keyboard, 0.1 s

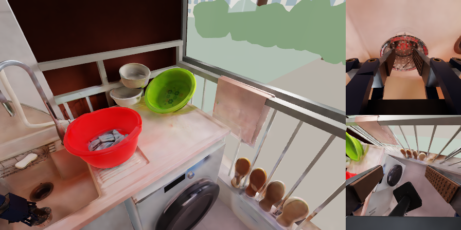R 504 251 231, -1 84 55, 79 35 -51, 75. L -587 790 332, 23 96 16, -65 3 76, 35. Base. Camera 868, 0 58 81, 100 1 0

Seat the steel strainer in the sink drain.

L> a4 w5 q2 z11
